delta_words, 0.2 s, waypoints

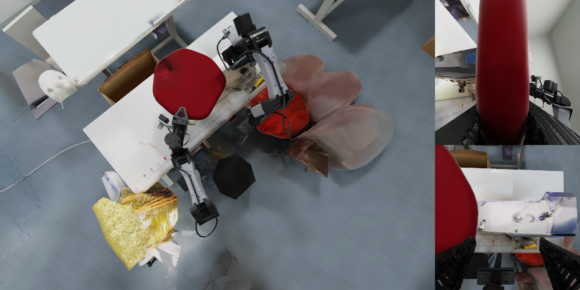R 76 858 580, -30 88 36, 75 -1 67, 94. L -153 908 326, 14 4 99, 12 -99 3, 35. Camera 1175, 1 99 17, 100 -1 0

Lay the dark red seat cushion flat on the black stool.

L left 10 up 42 near 15 tipaway 1 close 35
